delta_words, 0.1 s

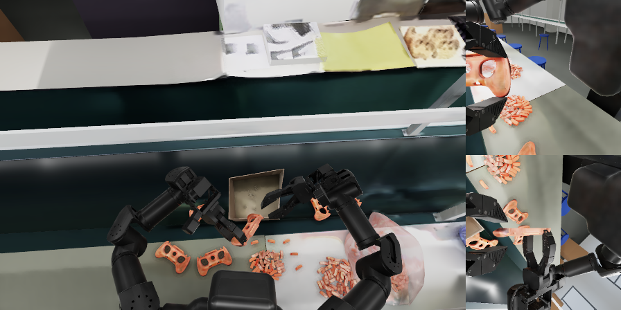R 140 1018 303, -80 45 -40, -60 -57 56, 44. L 36 1050 201, 66 53 -53, -48 84 25, 68. Camera 1287, 1 89 46, 100 -1 0

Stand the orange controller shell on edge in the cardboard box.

R left 14 down 10 near 8 tipaway 0 open 1 L left 1 away 1 tipaway 0 close 19
